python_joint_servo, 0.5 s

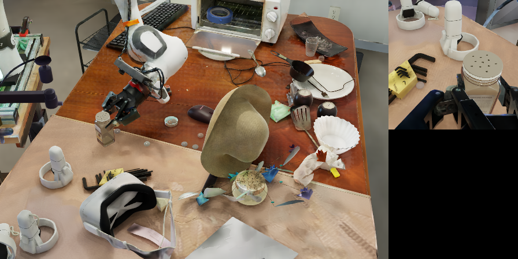R joints 33 66 -47 -111 -3 116 -48, 360 -283 94, -70 -58 -41, -64 77 0, 42. Camera 560 -1400 1009, 5 76 -65, 100 -6 0
arm.servo_j([0.575, 1.159, -0.828, -1.937, -0.061, 2.028, -0.844])
arm.gripper.move(0.042)

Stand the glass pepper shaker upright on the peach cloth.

arm.servo_j([0.548, 1.205, -0.806, -1.892, -0.056, 2.049, -0.821])
arm.gripper.move(0.003)
